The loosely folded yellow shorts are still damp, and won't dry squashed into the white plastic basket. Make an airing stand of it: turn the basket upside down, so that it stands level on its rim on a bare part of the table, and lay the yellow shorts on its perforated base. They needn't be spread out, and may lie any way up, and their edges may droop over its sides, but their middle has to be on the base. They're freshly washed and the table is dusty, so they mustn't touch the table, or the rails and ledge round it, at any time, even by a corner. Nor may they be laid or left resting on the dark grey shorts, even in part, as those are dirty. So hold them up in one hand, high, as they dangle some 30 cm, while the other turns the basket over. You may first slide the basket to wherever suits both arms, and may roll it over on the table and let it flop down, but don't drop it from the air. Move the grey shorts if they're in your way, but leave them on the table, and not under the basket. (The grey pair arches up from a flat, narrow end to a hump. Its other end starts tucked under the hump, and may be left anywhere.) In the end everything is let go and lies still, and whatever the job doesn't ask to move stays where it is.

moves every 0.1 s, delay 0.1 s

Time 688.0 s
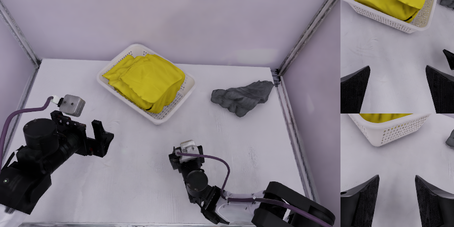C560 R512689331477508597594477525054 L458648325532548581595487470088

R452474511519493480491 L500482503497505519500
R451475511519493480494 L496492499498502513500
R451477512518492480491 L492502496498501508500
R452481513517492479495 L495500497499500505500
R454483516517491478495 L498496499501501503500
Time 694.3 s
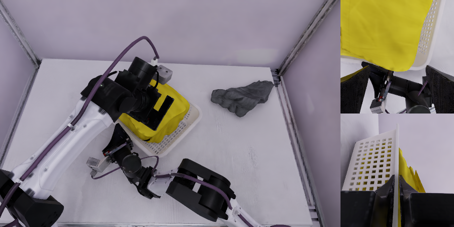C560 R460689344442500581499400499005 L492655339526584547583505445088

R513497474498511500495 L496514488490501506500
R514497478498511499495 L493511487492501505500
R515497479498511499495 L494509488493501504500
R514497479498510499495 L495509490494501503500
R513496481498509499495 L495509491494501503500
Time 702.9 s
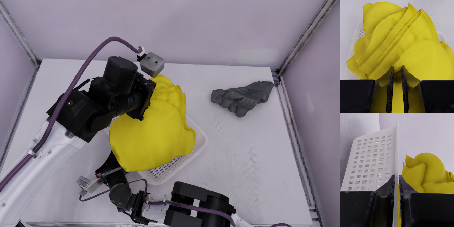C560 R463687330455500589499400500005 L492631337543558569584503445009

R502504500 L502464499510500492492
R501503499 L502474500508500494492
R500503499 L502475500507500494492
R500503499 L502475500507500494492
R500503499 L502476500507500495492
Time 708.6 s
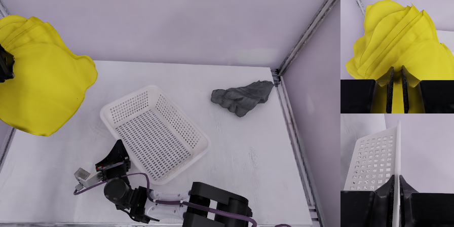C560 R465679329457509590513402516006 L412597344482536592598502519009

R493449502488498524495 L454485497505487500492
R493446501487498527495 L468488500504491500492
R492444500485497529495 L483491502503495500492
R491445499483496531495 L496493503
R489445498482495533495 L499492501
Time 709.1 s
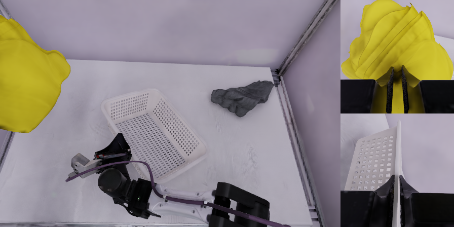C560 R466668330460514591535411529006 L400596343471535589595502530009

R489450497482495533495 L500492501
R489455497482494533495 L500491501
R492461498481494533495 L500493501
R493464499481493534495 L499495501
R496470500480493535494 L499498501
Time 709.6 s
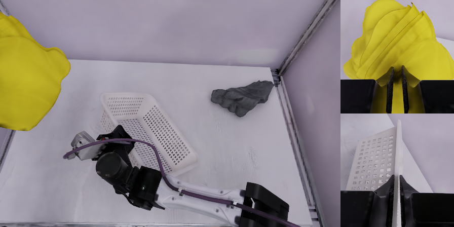C560 R466658331459518589559431541006 L400594343471533590595502530009

R496475500480492535494
R498478501480491535494
R501480502479490535494
R507481506479490534494
R513481509479490533494
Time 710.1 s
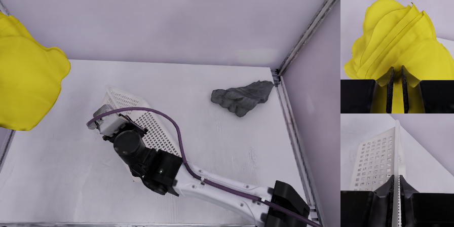C560 R472652338454521586580468551007 L400594343471533590595502530009

R518483511480491531494
R521484512482490529494
R515483505487491524494
R515489506487491523494
R515494508486491523494
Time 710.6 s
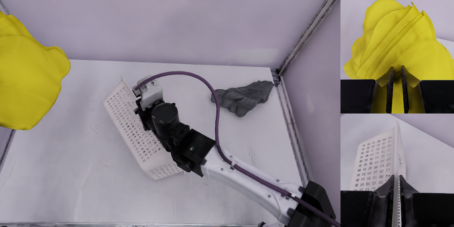C560 R483649346450523583585496552007 L400594343471532590595501530009

R514496508487491522494
R517501510486490523494
R517506511486490522494
R514509508486489520494
R515514508485489520494
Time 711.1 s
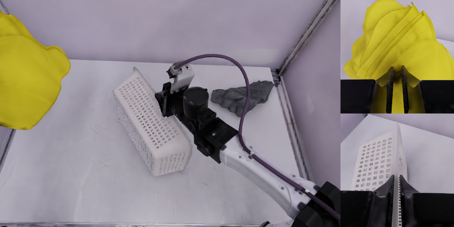C560 R496647356445520581583526550007 L400594343471532590595501530009

R515519507485489520494
R511520506486489518494
R509525506485489518494
R510529507485489518494
R507527503487489516494
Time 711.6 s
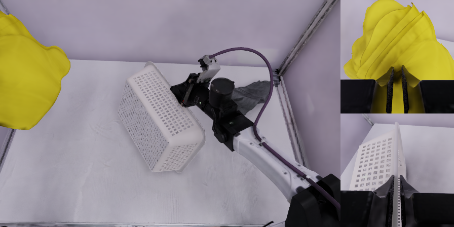C560 R505653363442519579575549544006 L400594343471532590595501530009

R506527502488489519494
R507516505491490522495
R506517505492491525496
R504520505492492526496
R498507500497492520496
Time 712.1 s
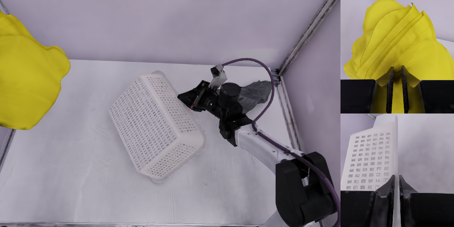C560 R513671367436524573560575528005 L400594343471532590595501530009

R494506498498492520496
R493505498499493520496
R492499498502493518496
R494503499502494519496
R496504500502494519496
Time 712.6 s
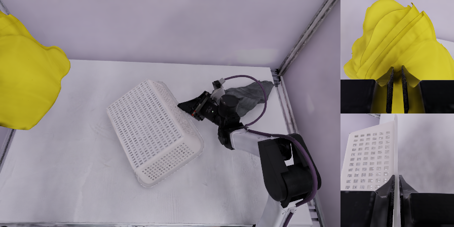C560 R513684367432523570544589513005 L400594343471532590595501530009

R496502500504495519496
R497506501506494514496
R499507502510494509496
R498497503513494505496
R499500503514494503496 L508501501499502500492
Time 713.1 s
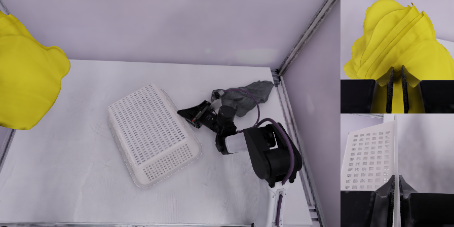C560 R514697368430518569530595505005 L400594343471532590595501530009

R499503504514495501496 L517502502499504500492
R501498506513495500514 L531503504499506500492
R504494508512495499513 L543506506499508500492
R504485509512495498511 L537507504499507500492
R507473514515495499514 L536508503498506500492
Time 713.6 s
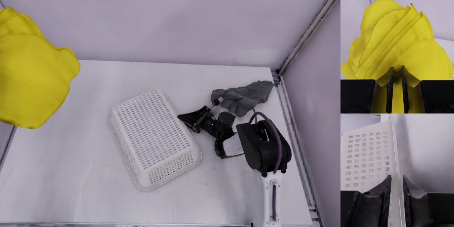C560 R515704367429518569527596503017 L411593346480532593598501521009

R510474517515495499513 L535508502499505500492
R512474519515495499510 L542506501499506501492
R509477516514495498500 L534506501499505501492
R511479514513494498505 L533505501499504500492
R513479516512494497505 L533506502499504500492
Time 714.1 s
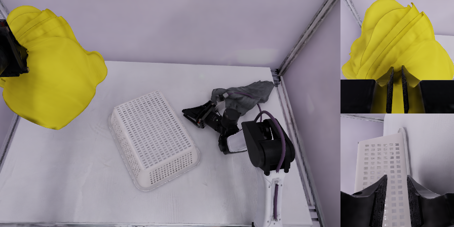C560 R520702372429515569526596506033 L426595347489533594599501511009

R518477520512495497500 L541508504499505501492
R516478517512496497500 L534508505499505501492
R516475517512495497509 L534511506498504501492
R516471517511495497509 L535513507498504501492
R519465520512494497507 L542514507497505501492
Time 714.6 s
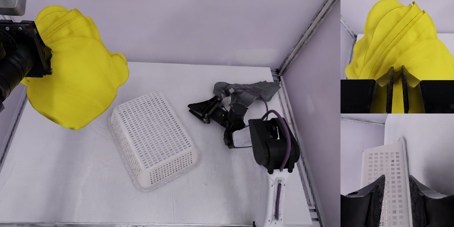C560 R526699377429515569525597506043 L439595348497532595600501503009

R517467517512495497500 L534512506498505501492
R517462516512495496510 L533514504497504501492
R515457515512495496509 L535512501498504501492
R516448517513495496506 L543511499498505501492
R514447515514495496500 L535511499498504501492
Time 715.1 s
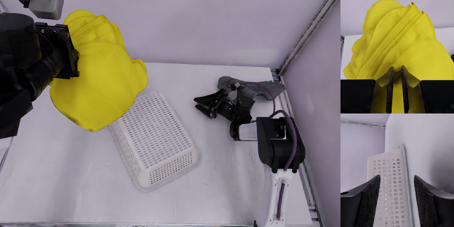C560 R533696383429517568525597502052 L457599348508534594600502491009

R514441514516495496509 L533514498498503501492
R513438513516495496509 L533513494498503501492
R512435513516495496507 L540514490498504501492
R510439511517495496500 L532515492497503502492
R506447507517495496500 L531521493496502502492
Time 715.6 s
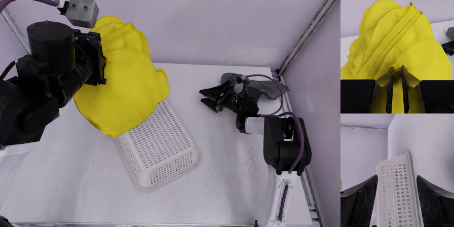C560 R538688387429516569525597502061 L471600345516535592599500483009

R503455504516495496500 L532525492495501503492
R500461502515495496500 L536526488495502503492
R500460502516495496500 L531523489496502503492
R500459502516495496500 L525522491496501503492
R500459502517495496500 L520520493496499503492
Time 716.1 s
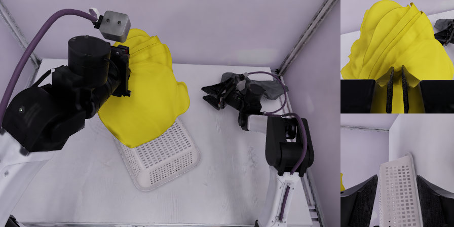C560 R538688387429516568525597503061 L482605341521538590597500477009

R500461503516496496500 L519518494497499503492
R500470502513497497500 L517519494497499504492
R500484501508498498500 L514516494497499503492
L511514495498499503492
R500507500 L509515496498499503492
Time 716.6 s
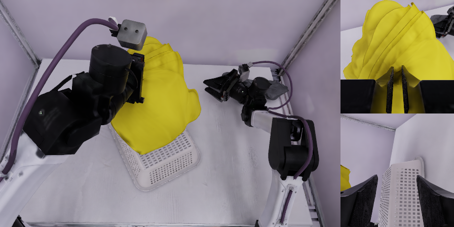C560 R538676387426509567528594518061 L489607339523539589597500476009

R501507500 L508515496498499504492
R501508501 L509515496498499504492
R501508501 L509515495497499504492
R500508501 L508515497497499504492
R500508500 L504513498498499504492
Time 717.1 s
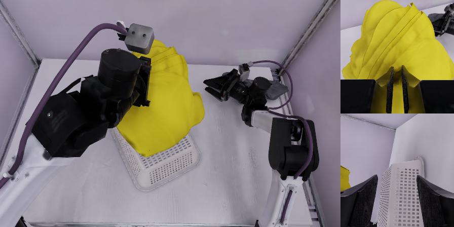C560 R538676387426508567528594519061 L492609338523540589597500474009

R500508500 L501510497498498504492
R500508500 L499508496499498503492
R500508500 L499507496499498503492
R500507500 L499508497499499503492
R500504500 L499508497499499503492
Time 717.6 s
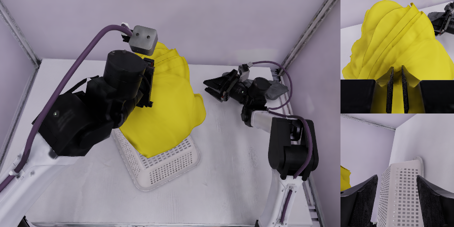C560 R538678387426509567528594518061 L493610338522541588597501475009

L498508498499499503492
L498504498
L498500498
L498498498
L498499499
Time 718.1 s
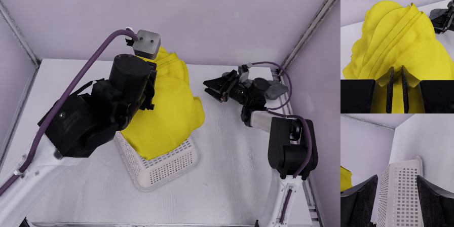C560 R538678387426509567528594518061 L493612338521542588597503476009

L498499498
L498499498
L498498498
L499496498
L499496498
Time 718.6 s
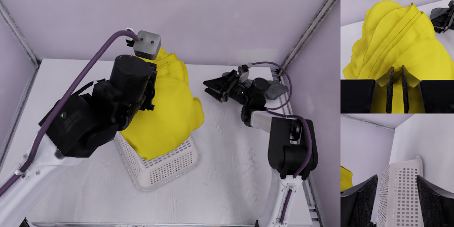C560 R538678387426509567527594518061 L492612338520542588597503476009

L499497499
L500498499
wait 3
L498505504498499500492
L495511507497498500492
L490523515494496501492
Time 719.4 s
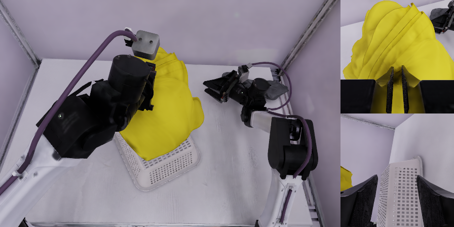C560 R538678387426509567527595518061 L492612338520542588597503476009

L487534521491495502492
L486546525488494503492
L489552525485494503492
L495553521485496503492
L500556517483498504492
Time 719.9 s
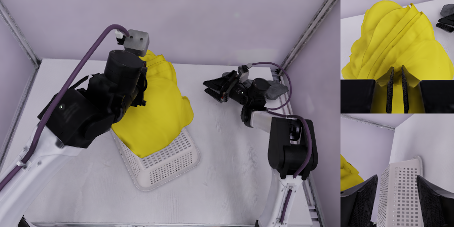C560 R538678387426509567527595518061 L486621344513550586599503484009

L502552511483499504492
L502547508484500503492
L502537506487500502492
L501531504488500501492
L502529503489500502492
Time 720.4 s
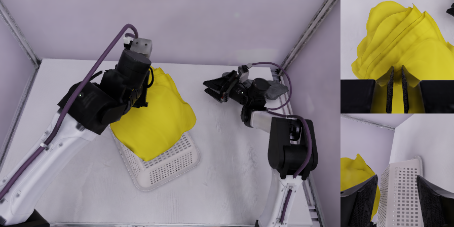C560 R538678387426509567527595518061 L486632347510560579599504484009

L502529503489500502492
L502530504489500502492
L501529504489500502492
L500529504489500502492
L500529503489500502492
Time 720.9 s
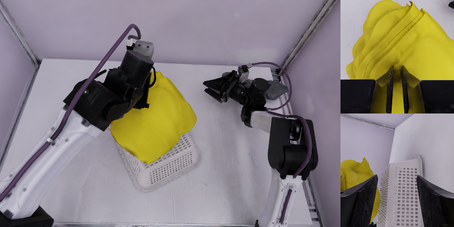C560 R538678387426509567527595518061 L486636347510565575599504484009

L500527503490500502492
L501522503491500502492
L500519503492500501492
L500519503493499501492
L499519503494499501492
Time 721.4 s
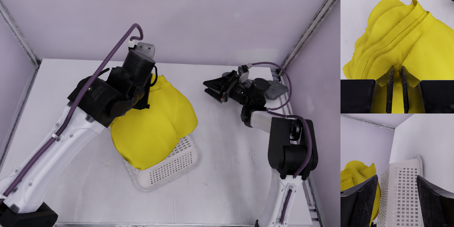C560 R538678387426509567527595518061 L487638347510568573599503483009

L499518503494499501492
L499517503494500502492
L499515502495500502492
L500508500497500501492
L500504498
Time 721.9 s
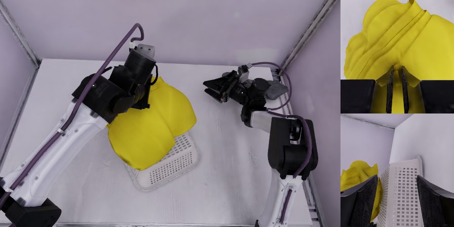C560 R538678387426509567527595517061 L486642348509571570599503484009

L499503498
L499503498
L499503498
L499502498
L499502499
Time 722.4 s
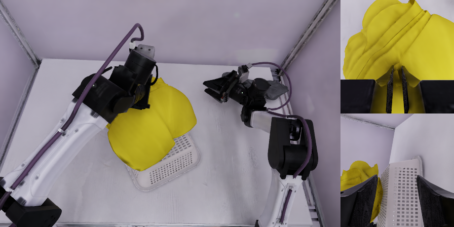C560 R538678387426509567527595517061 L486642348509571570599503484009

L500502499
L500502499
L500502499
hold
hold
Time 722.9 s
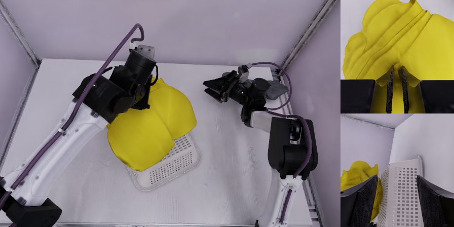C560 R538678387426509567527595517061 L486642348509571569599503484009

hold
hold
hold
hold
hold
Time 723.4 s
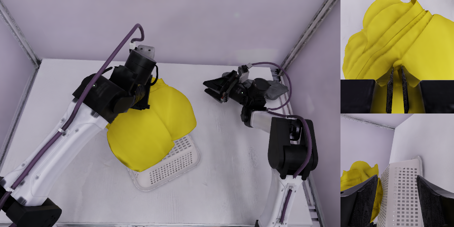C560 R538678387426509567527595517061 L486643348509572569599503484009

hold
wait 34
L504498504
L509498507500501500492
L513496511
L515496512
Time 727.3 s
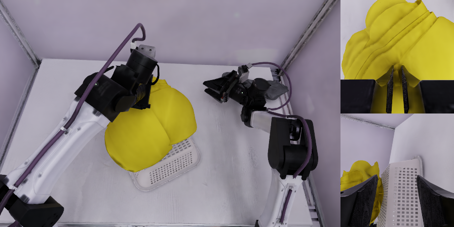C560 R538678387426509567527595517061 L488643350508572569599504484009

L510496507500502500540
L506496502500502499540
L503494498501502499540
L502494496500502499540
L502494496500502500540
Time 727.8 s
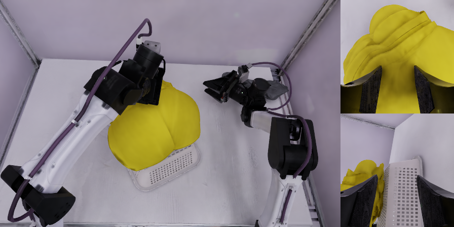C560 R538678387426509567527595517061 L490643353509571570599503484061

L500496494499502500527
L499499492498502501505
L499498495
L499498495
L499498496
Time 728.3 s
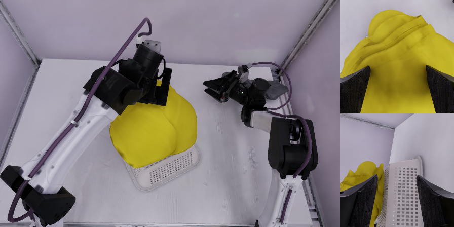C560 R538678387426509567527595517061 L490643352509571569599503484087

R500493499 L497487493502501500500
R500486498 L494476489505500499500
R500471495 L492466486507500499500
R500459493 L489456486510500498500
R505453479500502500500 L484447482512500496500
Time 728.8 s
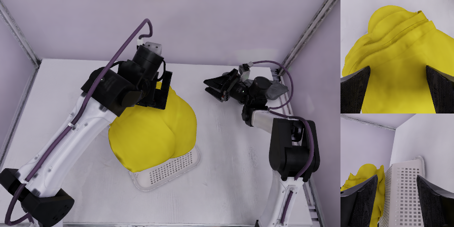C560 R538672387426509567528594518061 L490641347510573567598505480087

R510454467499503500500 L479440478513500495500
R514468459498504500500 L475441472512501495500
R518478462498505500500 L473448469510502496500
R518489465497505500500 L474457468508503496500
R513500477496504501500 L483472479506503497500
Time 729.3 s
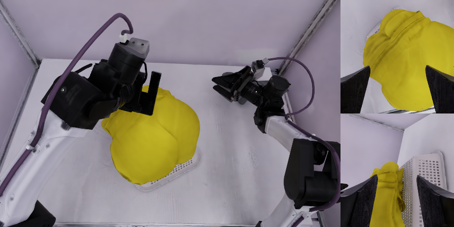C560 R542655372429507570529594519061 L481624335514567572597504477087

R512500477496504501500 L485479479504504498500
R512497475497504501500 L486480478503504498500
R514494469497504501500 L484479475502505498500
R512492476499504500500 L486478479503504497500
R511492480500503500500 L487476481504503496500
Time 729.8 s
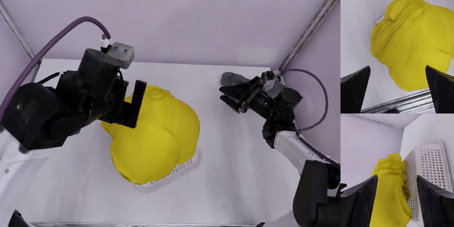C560 R547651361433508574529594516061 L475620324518569570596505471087

R509498484498503500500 L489476485505502496500
R509505485496502501500 L490476488506502495500
R509504487496502501500 L491476490506502495500
R507503490497502501500 L493476492507501495500
R505504491497501501500 L495478495507501495500
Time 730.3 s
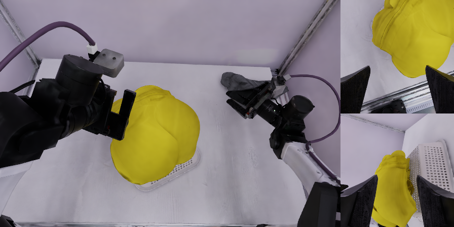C560 R549648355436507576530594517061 L471616317520570568594505467087

R504505492497501501500 L496480497506500495500
R505505493496501501500 L496480498506500495500
R505505493496501501500 L496479498506500494500
R505504494497500501500 L497481498507500494500
R504506496497500501500 L498483500506500495500
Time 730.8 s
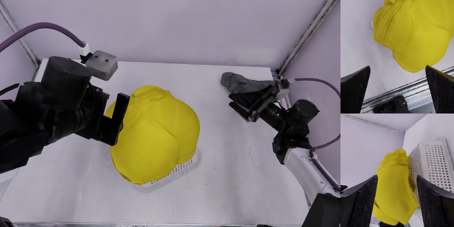C560 R550647352437507577530594516061 L469614314522571568594505465087

R503508498497500501500 L499484502507499495500
R502509499496499501500 L500486505506499495500
R501508499497499501500 L502486506506499495500
R501507500497499501500 L501486507506498495500
R501506500 L502486507507498495500
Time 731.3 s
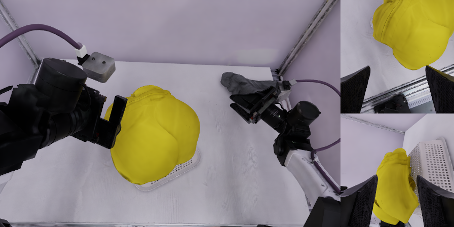C560 R551647352437508578530594515061 L468614313522570568593505464087

R501506500 L502486507507498495500
R500506500 L502488507506498495500
R500505500 L502491506504498496500
R499505500 L501496505502498498500
R500505501 L500500504
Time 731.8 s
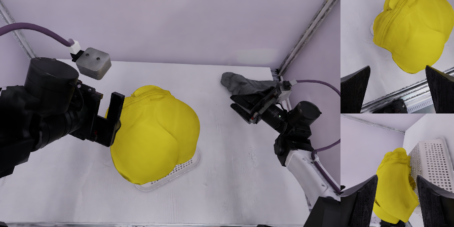C560 R551647351437508577530594515061 L469610314525565571593503465087

R500504501 L500501503
R500503501 L499501503
L499502502
L499502502
L500503501
